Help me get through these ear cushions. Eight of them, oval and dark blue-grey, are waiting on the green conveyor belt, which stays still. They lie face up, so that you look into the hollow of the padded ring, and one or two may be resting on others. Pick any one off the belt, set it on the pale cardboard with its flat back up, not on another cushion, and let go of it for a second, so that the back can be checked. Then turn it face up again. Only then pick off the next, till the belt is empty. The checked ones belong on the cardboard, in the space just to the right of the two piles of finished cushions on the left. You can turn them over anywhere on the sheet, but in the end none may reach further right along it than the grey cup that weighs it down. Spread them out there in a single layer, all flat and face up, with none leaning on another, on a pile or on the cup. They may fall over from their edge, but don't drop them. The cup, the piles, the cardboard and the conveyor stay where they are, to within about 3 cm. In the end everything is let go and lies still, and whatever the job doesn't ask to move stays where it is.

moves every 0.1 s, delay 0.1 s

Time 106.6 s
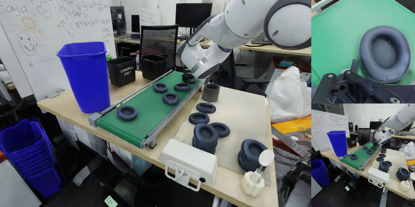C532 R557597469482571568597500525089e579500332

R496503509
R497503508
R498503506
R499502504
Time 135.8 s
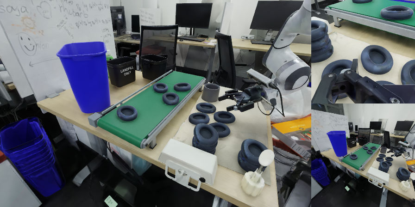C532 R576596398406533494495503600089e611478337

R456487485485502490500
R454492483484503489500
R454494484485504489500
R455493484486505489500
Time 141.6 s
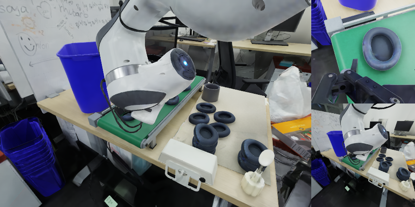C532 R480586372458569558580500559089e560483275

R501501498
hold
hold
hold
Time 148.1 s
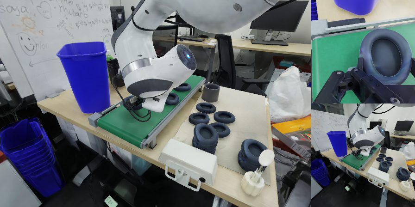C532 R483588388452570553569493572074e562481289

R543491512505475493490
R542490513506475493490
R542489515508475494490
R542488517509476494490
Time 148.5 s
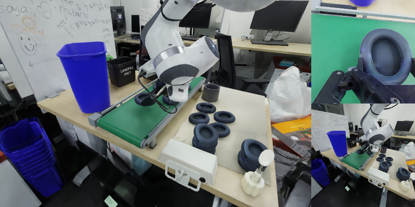C532 R495587394446572544550486585074e570473293

R543488519510476494490
R542488520512476494490
R541488521513477495490
R541487522514477495490
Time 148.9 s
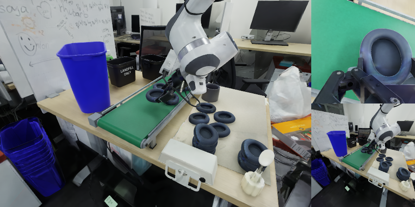C532 R508585400441571537528475593074e577467297

R541487523515477495490
R541487523516478495490
R541488524517478495490
R540489524518479494490
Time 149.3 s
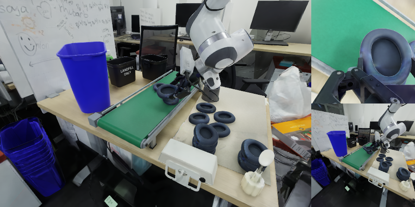C532 R521583406436569533507462592074e582464300

R540490525518479494490
R540491526519479493490
R541491527520479493490
R542492528521480493490
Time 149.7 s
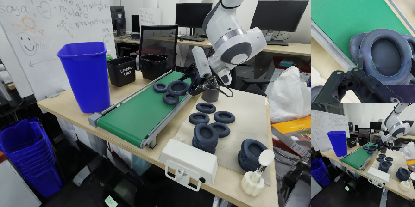C532 R533582412433568532487448584074e586463304

R542492528522481493490
R542493528523481492490
R542494529523481492490
R542494529524482491490
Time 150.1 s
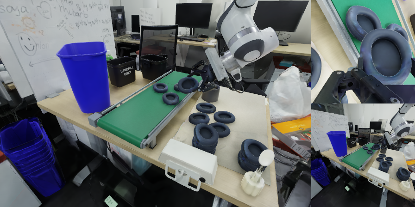C532 R545580419431565533470434568074e590463308

R542496530524482490490
R542497530524483489490
R541499530524484489490
R541501531525484488490
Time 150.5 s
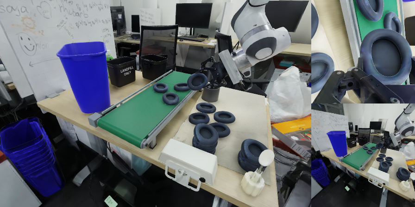C532 R557578425430562536456423547074e593463311

R541501532525485488490
R541501533525486487490
R540501535526486487490
R539500537527487487490
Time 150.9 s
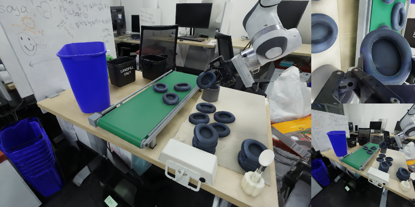C532 R569578430431561539443421522074e596463314

R539500539527488486490
R539500539527489486490
R538500539527489485490
R538501538527490485490
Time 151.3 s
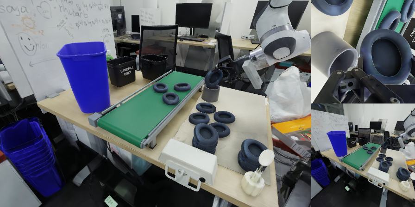C532 R580577436432558545434425496074e597465318

R538501538526490484490
R538500538526491483490
R539500538526491483490
R538500537527491483490
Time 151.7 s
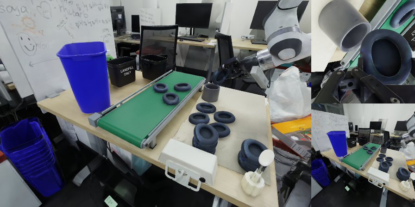C532 R590576442435554553427437473074e599467321

R538501537527492482490
R539506536526493481490
R538510536526493481490
R537519535525493481490
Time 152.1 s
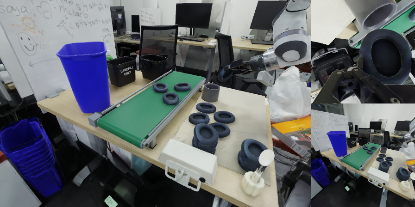C532 R600575448438549561422457455074e599470325

R537526535525494480490
R535535533523495481490
R531541532521495481490
R524546528517496484490
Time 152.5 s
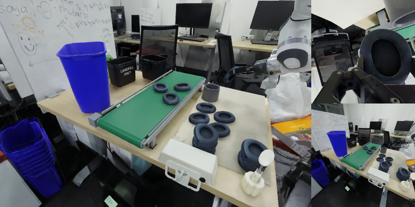C532 R610580453442544569419480445074e599476331

R518545525513497487490
R514540522510498490490
R510534520507498493490
R507528518506498494490
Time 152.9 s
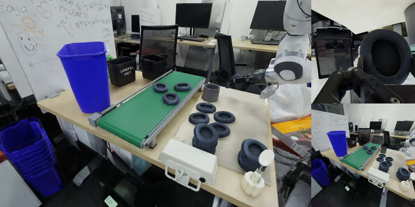C532 R614592456444542572419493442074e598485337

R506523517505499495490
R505520515504499496490
R505518514504499497490
R505517514504499497490
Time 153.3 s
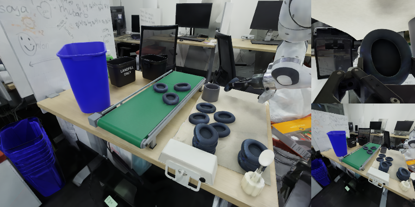C532 R615597457445541572420496441074e598489339

R506517514504500497490
R506517514503500497490
R505515513503499497490
R505512513503499497490
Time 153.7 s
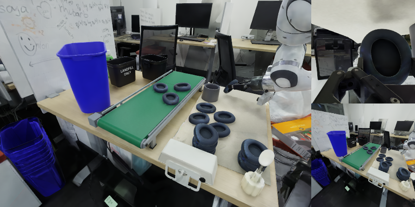C532 R615600457445541572419496441074e598491341

R505509513503499497490
R505508513503500497490
R505507512503500497490
R505508512503500497490
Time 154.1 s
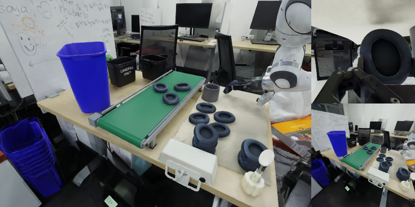C532 R615601458444541572420496441074e599492341

R505508510503500497490
R504507508502500497490
R502504505
R500501502
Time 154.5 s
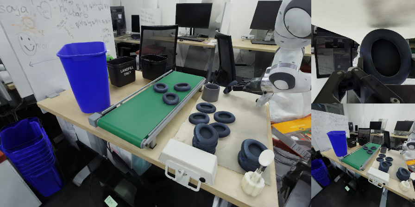C532 R616602460445540573420499440074e600494343

hold
hold
hold
R500499498
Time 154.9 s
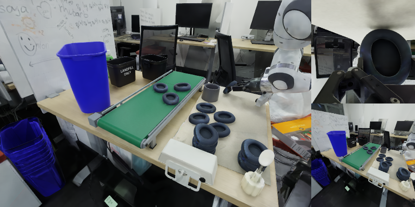C532 R616603461445540573420500440074e600495343

R499498498
R499498498
R499498498
R499498498
R499498498
R499498498
R500498498
R500498498
R501499498
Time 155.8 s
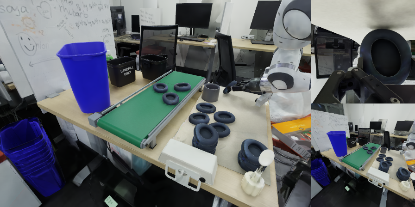C532 R616603461445541573420500440074e600495343

R501499498
hold
hold
hold
